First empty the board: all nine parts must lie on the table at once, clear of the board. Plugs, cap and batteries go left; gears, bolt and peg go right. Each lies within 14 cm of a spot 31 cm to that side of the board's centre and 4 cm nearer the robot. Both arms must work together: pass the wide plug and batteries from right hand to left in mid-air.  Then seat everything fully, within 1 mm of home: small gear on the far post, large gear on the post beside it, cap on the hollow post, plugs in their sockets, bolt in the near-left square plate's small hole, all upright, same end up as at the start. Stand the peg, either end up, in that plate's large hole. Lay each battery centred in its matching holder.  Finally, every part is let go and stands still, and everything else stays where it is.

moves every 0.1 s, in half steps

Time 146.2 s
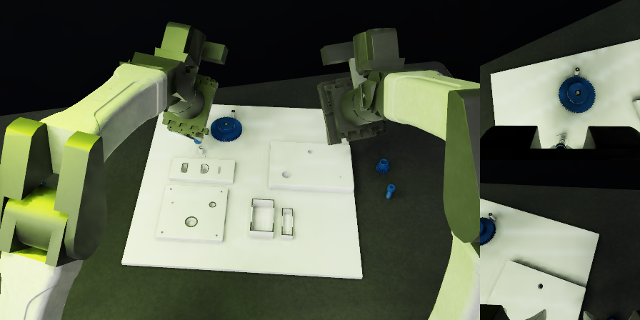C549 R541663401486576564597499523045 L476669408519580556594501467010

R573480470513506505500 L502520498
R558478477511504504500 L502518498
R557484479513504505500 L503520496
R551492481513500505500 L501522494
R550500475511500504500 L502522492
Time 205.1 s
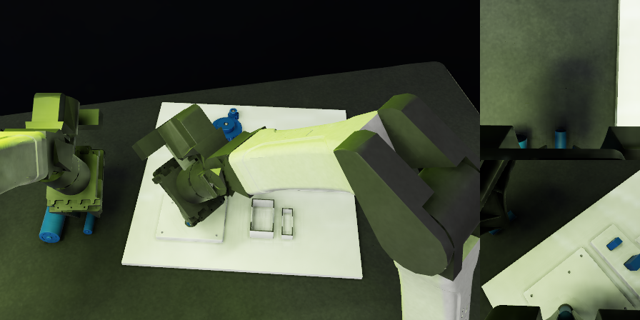C549 R474674368456579543569499572013 L431678371500589546600500501030

R502504498512498511490 L501512496
R502504498514498513490 L501512496
R502502498514498513490 L501512496
R502500500511498508490 L501510496
R500500500505498503490 L501508496
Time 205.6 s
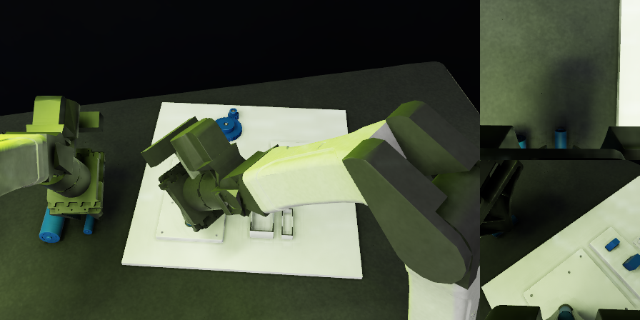C549 R475674368451572548569499572013 L431679371500589546600500501030

hold
hold
hold
hold
hold
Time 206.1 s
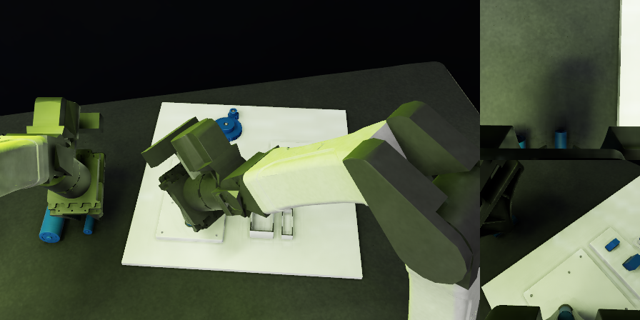C549 R475674368451572549569499572013 L431679371500588547600500501030

hold
R502500500502498500517 L500500498500500500470
R502500500502498500517 L500500498500500500470
R502500500502498500517 L500500498500500500484
L500498500500500500489
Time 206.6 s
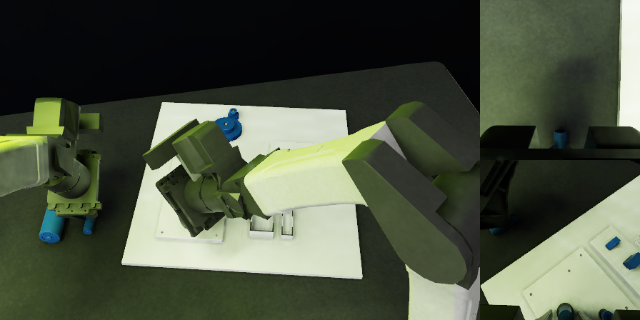C549 R475675368450572549569498572030 L431679371499588547600500501011

R500486500 L500498500500500500489
R503478496 L500498500500500500489
R508456491 L500488500
R513434486 L500476500
R530406483498504502500 L500452498
